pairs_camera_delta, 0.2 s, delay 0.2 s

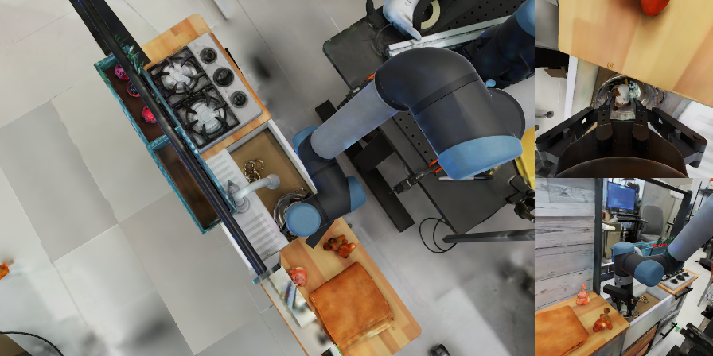R 83 99 1337, 1 1 100, -60 80 0, 39. Camera 1411, 0 -15 -99

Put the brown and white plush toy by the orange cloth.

position x=-1 y=+0 z=+8 rotation rx=+0.0 ry=+0.1 rz=+0.1 grip=+1
